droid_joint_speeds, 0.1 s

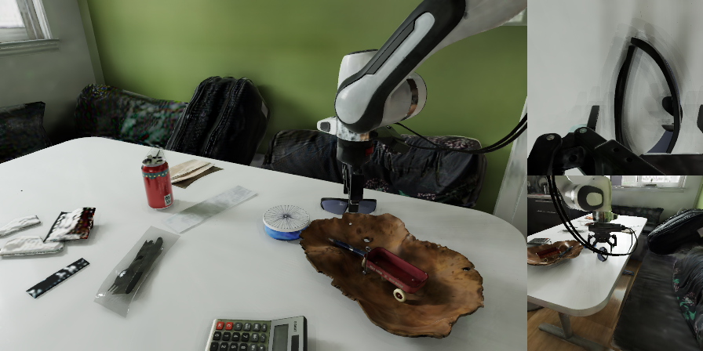R joints -4 46 -1 -94 2 142 -52, 673 -57 21, -1 -1 -100, -71 71 0, 89. Camera 238 556 439, 71 -57 -42, -63 -77 -3

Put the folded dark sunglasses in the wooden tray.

[0.00, 0.06, 0.00, 0.03, 0.00, 0.03, 0.00, 0.00]
